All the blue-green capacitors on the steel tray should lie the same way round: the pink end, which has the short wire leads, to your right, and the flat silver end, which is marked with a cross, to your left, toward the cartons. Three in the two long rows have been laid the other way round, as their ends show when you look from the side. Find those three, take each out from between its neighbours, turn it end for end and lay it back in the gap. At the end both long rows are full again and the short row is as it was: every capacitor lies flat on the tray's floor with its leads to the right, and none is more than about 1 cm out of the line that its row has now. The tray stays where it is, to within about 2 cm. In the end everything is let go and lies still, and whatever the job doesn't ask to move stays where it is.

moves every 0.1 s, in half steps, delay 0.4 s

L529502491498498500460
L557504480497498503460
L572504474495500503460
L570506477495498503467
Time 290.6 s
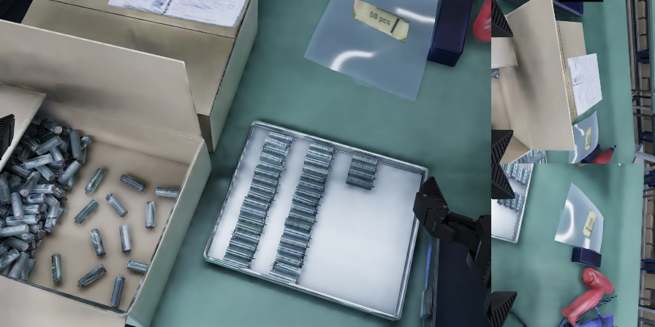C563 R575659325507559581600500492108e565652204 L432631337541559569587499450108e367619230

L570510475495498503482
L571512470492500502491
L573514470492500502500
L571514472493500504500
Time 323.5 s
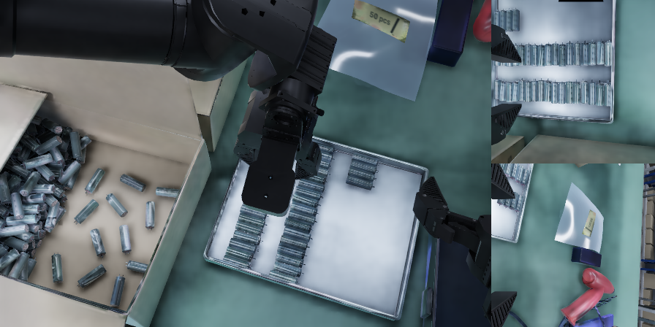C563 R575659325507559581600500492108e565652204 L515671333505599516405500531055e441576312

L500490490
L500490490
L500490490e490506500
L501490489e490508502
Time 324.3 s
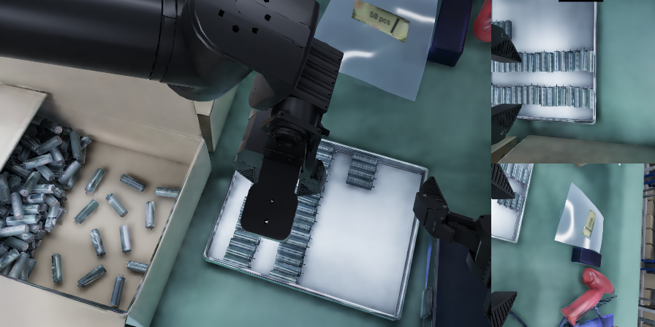C563 R575659325507559581600500492108e565652204 L515667327504599516405499531055e438574312

hold
hold
hold
hold
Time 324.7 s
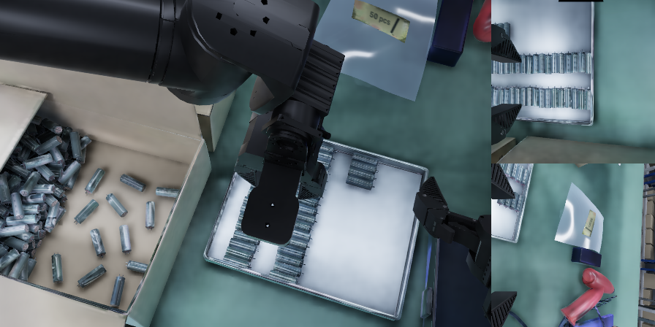C563 R575659325507559581600500492108e565652204 L515667326505599516405500531055e437574312

hold
hold
hold
hold
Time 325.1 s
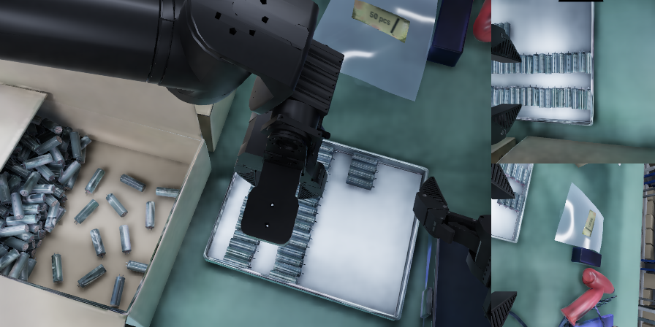C563 R575659325507559581600500492108e565652204 L515667326505599516405500531055e437574312

hold
hold
hold
hold
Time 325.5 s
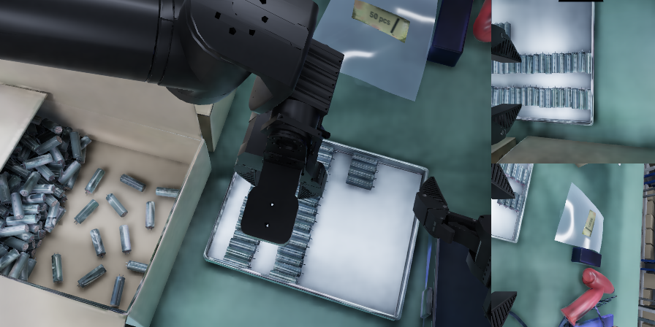C563 R575659325507559581600500492108e565652204 L515667326505599516405500531055e437574312

done
